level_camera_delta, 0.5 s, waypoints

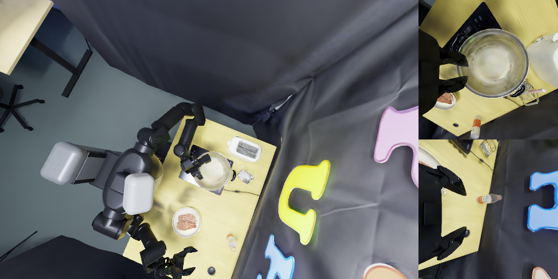R -73 1211 -570, 79 60 -13, -14 -3 -99, 92. L -62 1269 -55, 24 93 -28, 43 -36 -83, 29. Camera 1446, 0 99 15, 100 0 0

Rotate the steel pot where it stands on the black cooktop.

L509498579504478497506
